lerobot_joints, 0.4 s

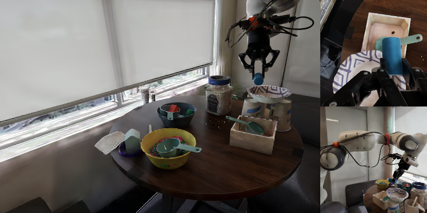R joints -34 21 18 -70 13 70 57, 548 -106 217, -26 41 -87, 92 38 -9, 29. Camera 300 616 401, 68 -62 -38, -69 -72 -7
{"j1.pos": -33.7, "j2.pos": 21.2, "j3.pos": 18.2, "j4.pos": -70.4, "j5.pos": 12.8, "j6.pos": 69.6, "j7.pos": 57.0, "grip.pos": 32}

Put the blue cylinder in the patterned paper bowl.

{"j1.pos": -37.2, "j2.pos": 19.6, "j3.pos": 15.9, "j4.pos": -72.1, "j5.pos": 8.5, "j6.pos": 68.6, "j7.pos": 49.6, "grip.pos": 21}
